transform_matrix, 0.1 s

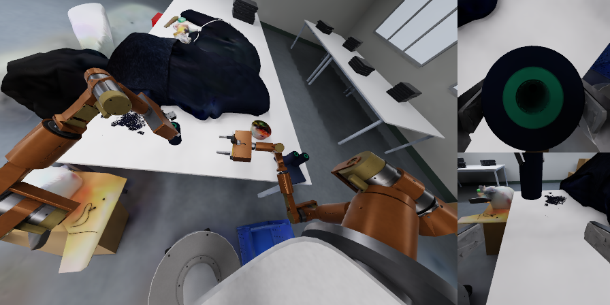R 603 -259 182, 48 83 -30, 87 -50 0, 83. L 706 -69 224, 12 -49 -87, -97 -26 1, 56. Base. Head -29 64. Camera 331 -22 703, 35 -42 -84, -40 -88 27
right matrix: 0.143 0.866 0.479 0.603 0.258 -0.500 0.827 -0.259 0.955 0.005 -0.295 0.182; gripper: 0.083
left matrix: 0.229 -0.966 0.119 0.706 -0.834 -0.258 -0.487 -0.069 0.502 0.013 -0.865 0.224; gripper: 0.056
base: 0.000 0.000 0.000
head: -0.505 1.116

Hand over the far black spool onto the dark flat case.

right matrix: 0.143 0.867 0.478 0.611 0.258 -0.499 0.827 -0.245 0.955 0.005 -0.295 0.182; gripper: 0.084
left matrix: 0.227 -0.967 0.118 0.683 -0.837 -0.256 -0.484 -0.111 0.498 0.012 -0.867 0.230; gripper: 0.047
head: -0.503 1.115
